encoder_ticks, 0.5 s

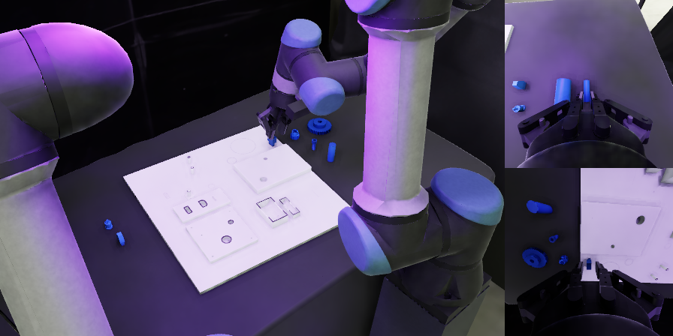R joints -200 -78 132 -158 -86 164, 494 -276 64, 25 -2 -97, 7 100 0, 27. L joints -187 -57 94 -99 -90 180, 527 321 36, -48 6 -88, 13 99 0, 13. Camera -272 427 835, 59 -48 -65, -63 -77 0
-233,1158,3555,250,1070,3911,27,-78,1401,3119,927,1025,4099,13

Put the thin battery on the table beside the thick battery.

-233,1158,3555,250,1070,3911,27,-78,1407,3123,918,1025,4099,0
